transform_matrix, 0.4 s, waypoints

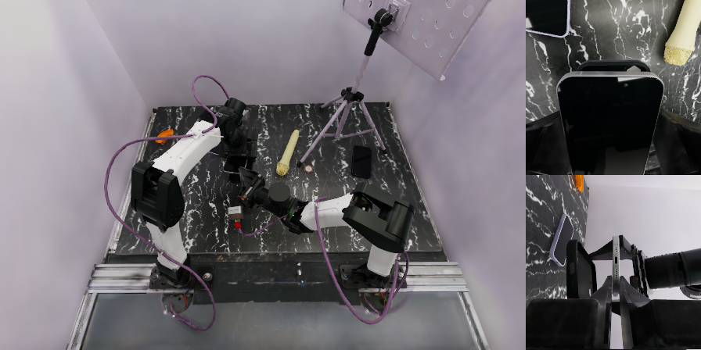R 292 111 172, 56 83 -6, 1 7 100, 8. L 382 110 135, 37 -21 -91, -14 -98 16, 75. Camera -122 23 851, 51 2 -86, 0 -100 -2
right matrix: -0.831 0.012 0.556 0.292 0.556 0.065 0.829 0.111 -0.027 0.998 -0.061 0.172; gripper: 0.008
left matrix: 0.917 -0.145 0.371 0.382 -0.070 -0.976 -0.207 0.110 0.392 0.164 -0.905 0.135; gripper: 0.075

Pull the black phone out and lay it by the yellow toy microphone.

right matrix: -0.836 0.015 0.549 0.290 0.547 0.109 0.830 0.112 -0.047 0.994 -0.100 0.163; gripper: 0.000
left matrix: 0.911 -0.159 0.380 0.385 -0.094 -0.978 -0.185 0.117 0.401 0.133 -0.906 0.130; gripper: 0.034
